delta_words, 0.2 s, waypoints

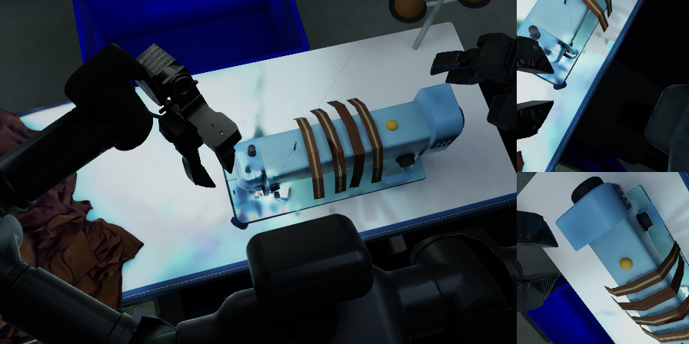R 361 921 500, -30 90 32, -89 -39 24, 33. L -75 919 293, 25 94 -25, -73 1 -68, 34. Camera 1252, 0 95 31, 100 0 0

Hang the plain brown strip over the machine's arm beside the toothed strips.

R open 1 L left 8 up 2 ccw 1 open 1
